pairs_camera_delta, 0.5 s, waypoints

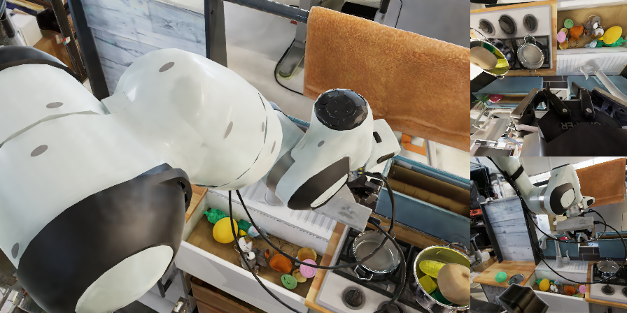R 218 70 894, 23 39 89, -86 -34 37, 59. Camera 921, 0 -64 -77

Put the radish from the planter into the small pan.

position x=-43 y=-67 z=+5 rotation rx=+5.0 ry=-2.2 rz=-2.9 grip=+9
